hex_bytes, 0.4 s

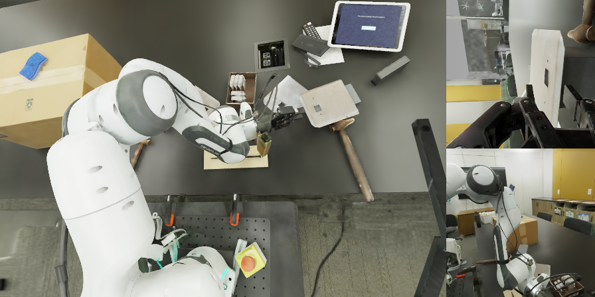R 110 827 363, 95 14 28, -13 99 -6, 38. Camera 954, -19 94 28, 98 20 0

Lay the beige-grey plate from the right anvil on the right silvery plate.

7FF8128EE8797FF80C920
